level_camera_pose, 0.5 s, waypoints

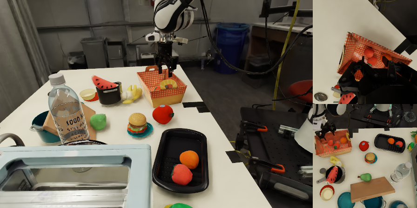R 38 330 881, 2 100 0, 67 -1 -74, 68. Camera 439, -1 50 87, 100 2 0
R510582470502600500567499426068

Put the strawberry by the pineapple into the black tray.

R508600472500600501568501426067
